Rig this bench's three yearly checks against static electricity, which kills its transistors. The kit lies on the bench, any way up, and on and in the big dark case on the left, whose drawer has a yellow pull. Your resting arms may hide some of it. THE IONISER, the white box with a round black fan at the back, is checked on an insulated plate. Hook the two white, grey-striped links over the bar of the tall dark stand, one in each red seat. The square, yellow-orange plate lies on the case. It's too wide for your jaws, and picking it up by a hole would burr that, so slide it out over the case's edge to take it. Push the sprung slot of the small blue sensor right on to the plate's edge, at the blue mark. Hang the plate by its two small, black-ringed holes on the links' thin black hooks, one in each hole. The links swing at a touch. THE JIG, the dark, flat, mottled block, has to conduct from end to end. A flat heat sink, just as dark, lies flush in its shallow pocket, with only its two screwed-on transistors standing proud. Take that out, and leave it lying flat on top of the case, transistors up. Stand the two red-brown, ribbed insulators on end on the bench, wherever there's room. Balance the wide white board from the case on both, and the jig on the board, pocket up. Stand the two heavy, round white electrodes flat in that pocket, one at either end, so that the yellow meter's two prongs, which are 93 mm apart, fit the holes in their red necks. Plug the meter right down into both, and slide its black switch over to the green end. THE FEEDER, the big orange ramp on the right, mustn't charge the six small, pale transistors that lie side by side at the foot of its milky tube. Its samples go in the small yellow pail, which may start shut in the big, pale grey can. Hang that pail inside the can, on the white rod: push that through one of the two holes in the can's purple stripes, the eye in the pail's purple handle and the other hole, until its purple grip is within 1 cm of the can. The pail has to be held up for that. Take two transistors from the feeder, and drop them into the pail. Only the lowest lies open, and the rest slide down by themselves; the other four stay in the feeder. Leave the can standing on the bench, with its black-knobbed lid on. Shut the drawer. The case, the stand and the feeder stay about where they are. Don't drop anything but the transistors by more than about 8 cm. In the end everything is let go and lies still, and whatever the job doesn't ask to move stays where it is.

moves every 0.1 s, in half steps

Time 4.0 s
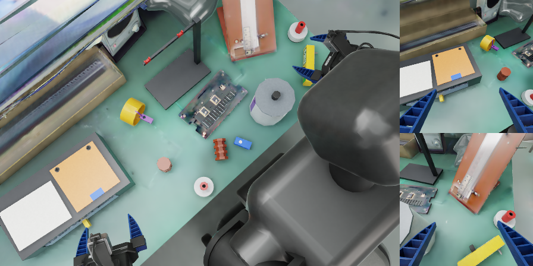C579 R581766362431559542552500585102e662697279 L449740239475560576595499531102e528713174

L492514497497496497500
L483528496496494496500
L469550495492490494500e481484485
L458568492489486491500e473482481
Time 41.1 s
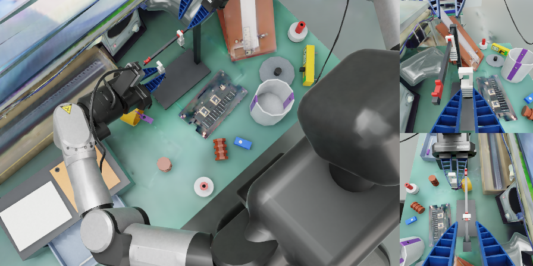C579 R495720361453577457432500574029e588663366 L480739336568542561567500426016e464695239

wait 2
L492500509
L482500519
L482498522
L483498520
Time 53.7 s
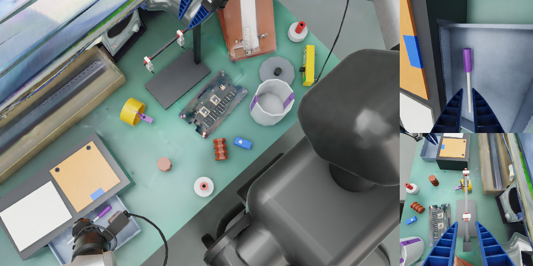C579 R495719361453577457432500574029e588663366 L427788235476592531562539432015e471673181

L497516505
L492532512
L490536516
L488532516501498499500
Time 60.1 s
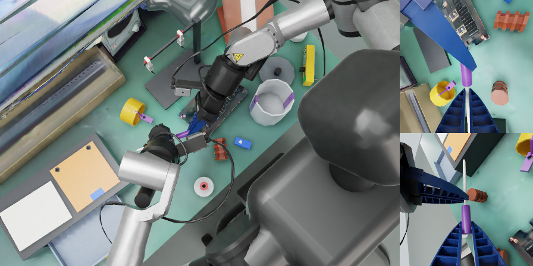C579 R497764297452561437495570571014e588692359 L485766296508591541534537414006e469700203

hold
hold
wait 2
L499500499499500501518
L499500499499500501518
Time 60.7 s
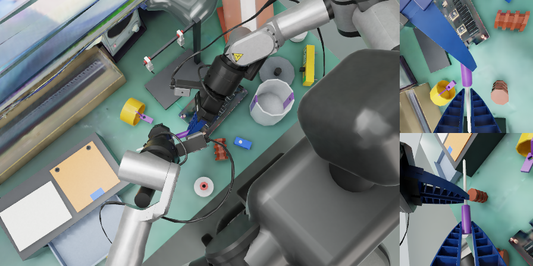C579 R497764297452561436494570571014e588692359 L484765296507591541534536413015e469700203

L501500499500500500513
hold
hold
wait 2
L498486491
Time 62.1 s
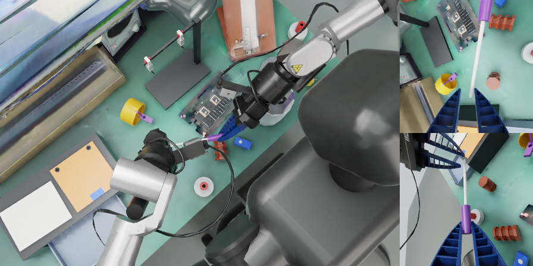C579 R522756293435549442492572569014e619687362 L483753290507591541534536413022e465689198

R625490488497520508490e656488456
R601500499497520503490 L500498506497502503500
R576504505499518499490 L498498510494504505500
R563506511501518499490e581480455 L498496515493504507500
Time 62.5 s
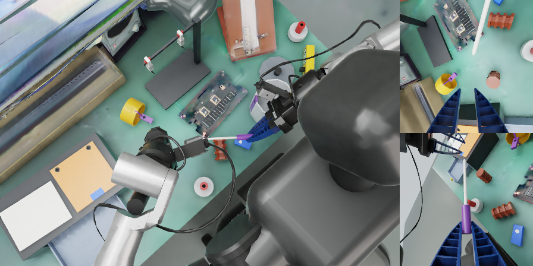C579 R540755294427546450497571571014e643685353 L483753291506592538532534412022e464689201

R563506508501516499490 L496498514493502507500e480490541
R563510514502518496490 L496498520492504509516e480484550
R563514517503518495490 L492502518488508513516
R561516518504518496490 L494502524487508512509
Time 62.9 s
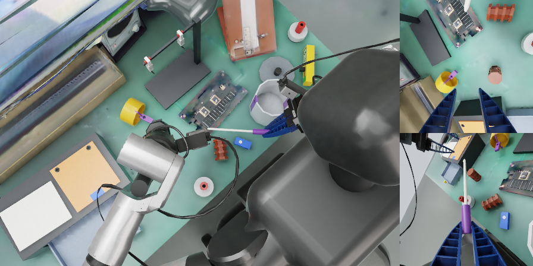C579 R551756298422548461505567574014e658681341 L482754294500595530527529408037e461688211

R563516517504518496490 L496502522488508511500
R561512518504516496490 L493508522492512512500e486478550
R561510515506512498490 L490518522494516511500e486470542
R561512518509510498490 L483522517493516514500
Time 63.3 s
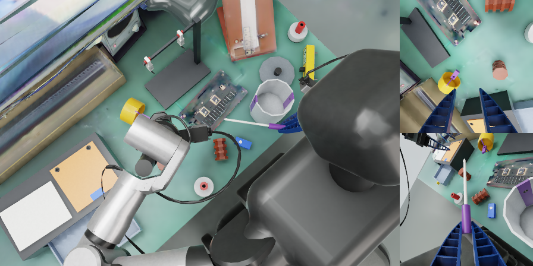C579 R562758302419550470511563577014e669676324 L481756298495597524516525404038e459687222

R563514519507512496490 L487524519493516514500
R586510525517508498490 L494544529489524523500
R610508528524502500490 L492564542485532537500e514514597
R626504531530496500490 L496572544487536546500e522514606
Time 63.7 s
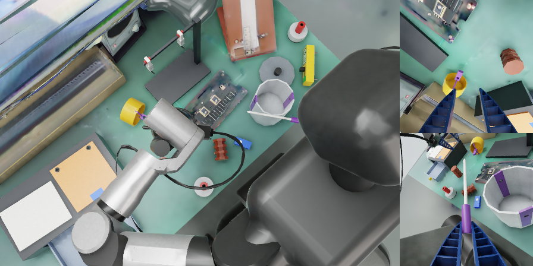C579 R579758307417552479509550586014e674669304 L478767305478596519493518402038e462691235

R626498528534488502490 L486572542488536553500
R624494526535482501490 L484568530491534548500
R624494526537480502490 L479560524496532544500
R612502530534482502490e494500454 L478548514496526535500e524508545
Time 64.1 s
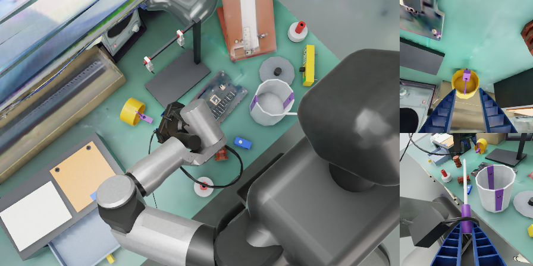C579 R603757312418554481493525597014e675664290 L474780311452584523466507406038e468697249

R600510532531486499490 L485542510495520528500e520500544
R573528540526490496490 L482524513499516523500
R552542547522494494490 L491518508499512514500
R529560557517498493490 L494510502500506506500
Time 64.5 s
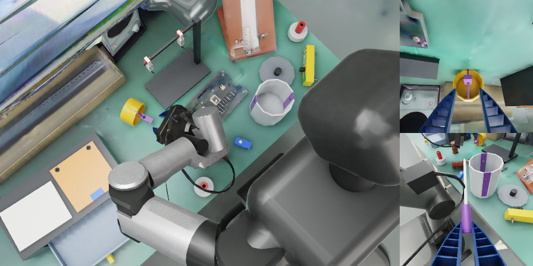C579 R617763321421559485487507599014e674669289 L472785313443577528456500410038e471697254

R516574563513504491490 L500504500e502484520
R504570555510504494490 Le501480523
R501560547507504493490 L498496504
R499544533506504495490
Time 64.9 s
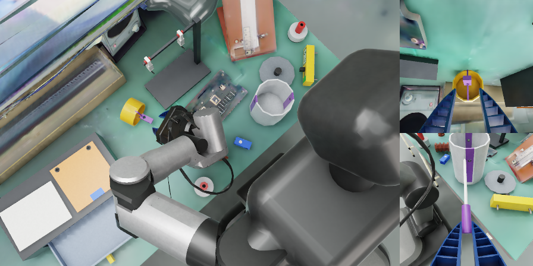C579 R619776332424564492490500600014e673678294 L471785313443577528456500410038e471695256

R497532521
R499518508
R499506501 Le504494510
R499502496 Le504494510
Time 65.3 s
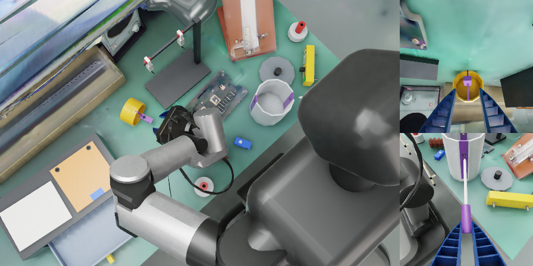C579 R619779334424565494491499600014e672681295 L471785313443577528456500410038e471695257

R499502496
R499502496
R499502496
hold
hold
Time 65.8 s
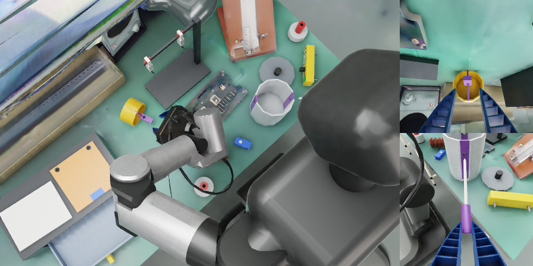C579 R619779333424565493491500600014e672681295 L471785313443577528456500410038e471695257

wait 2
L490514506
L478528511
L468538512
L467542511
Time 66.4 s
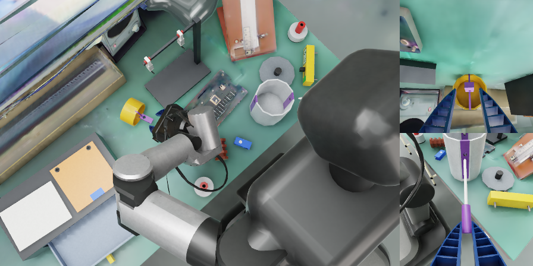C579 R619779333424565493491500600014e672681295 L467791316444578528456501410038e472696258

L474532507
L481522503
L493512501
L496506498
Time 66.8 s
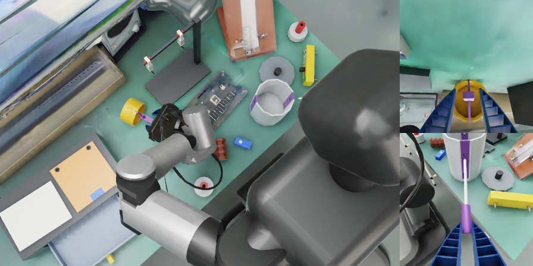C579 R619779333424565493491500600014e672681295 L465794317443577528456500410038e473698258

L499502499500500503463
L497502497500500503463
L499502496500500500477
L497502497500500500484
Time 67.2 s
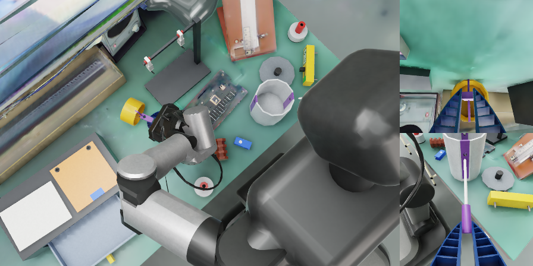C579 R619779333424565493491500600014e672681295 L465794317443577529456500410017e474698258

L497502497500500500484
L500502497500500500484
hold
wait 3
L500482497
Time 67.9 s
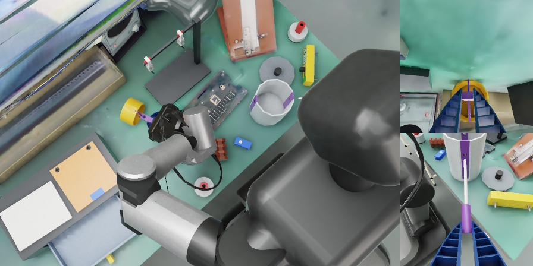C579 R619779333424565493491500600014e672681295 L465794316443577528456500410017e473697258

L500462497
L505434506499502496490
L513418512499504493490
L536412514495512483490
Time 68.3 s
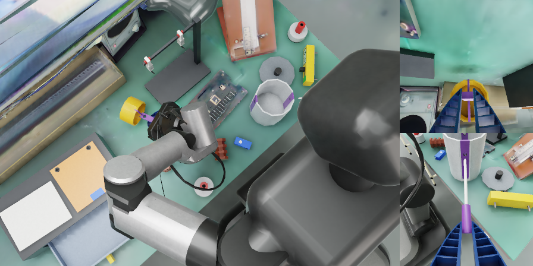C579 R619779333424565493491500600014e672681295 L468783315448581526454499411017e468689256

L559414512489518472490
L574404515488518462490
L585398515486518457490
L597406519483508454490
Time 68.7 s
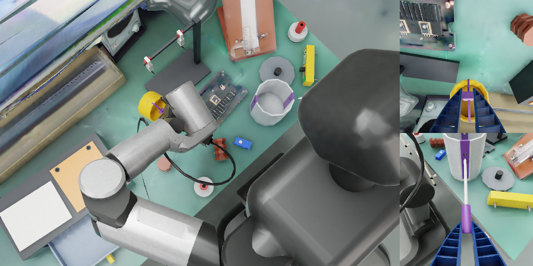C579 R619779333424565493491500600014e672681295 L485766314478596518444503417017e463675255

L603416523482496452490
L612430527479486449490
L615438527476478446490
L616438531478480450490
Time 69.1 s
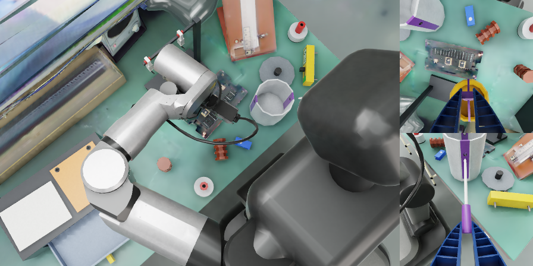C579 R619779333424565493491500600014e672681295 L509753317515599500456507410017e466670262

L611434535482484455490e532492549
L607432539488488460490e533488546
L595434541491488465490
L598456536489484464490
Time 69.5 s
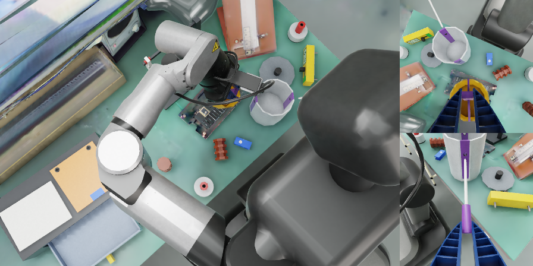C579 R619779333424565493491500600014e672681295 L531740324544589493468508405017e472672269

L602476530491478463490
L602504519490468461490
L603520513488462460490
L589528504488466465490
